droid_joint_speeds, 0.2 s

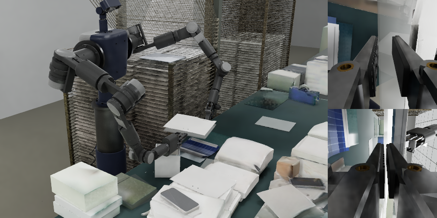R joints -20 74 -53 -76 -106 56 91, 469 -59 189, 19 98 -7, 2 7 100, 3. L joints -21 77 72 -72 145 53 32, 543 122 202, -4 -75 -66, -4 -66 75, 15. Camera 943 -1677 951, -32 88 -34, 94 34 0

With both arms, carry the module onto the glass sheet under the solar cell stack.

[-0.02, 0.01, 0.05, -0.03, 0.06, -0.04, -0.05, 1.00, 0.00, -0.03, 0.01, 0.02, 0.02, 0.03, 0.02, 1.00]
